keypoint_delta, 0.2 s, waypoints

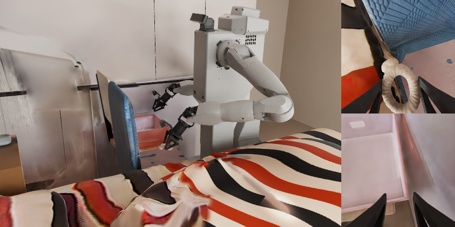R -118 795 2271, -69 70 -17, -24 0 97, 42. L -24 740 1539, -61 79 -9, -11 3 99, 54. Camera 958, 0 34 94, 100 0 0

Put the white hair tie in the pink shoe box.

R500500500501500496499500504 L492492520499494511488498519
